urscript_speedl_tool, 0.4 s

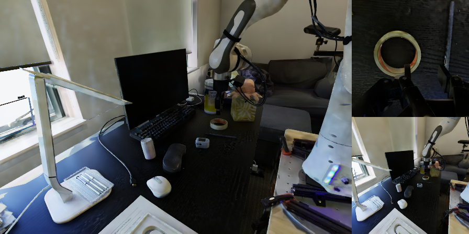R 208 374 841, 1 100 -2, -39 -1 -92, 42. Camera 482, -2 43 90, 100 4 0

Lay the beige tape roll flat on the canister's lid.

speedl(in_tool([0.000, -0.001, -0.001, 0.00, 0.00, 0.00]), a=5)
rq_move(131)
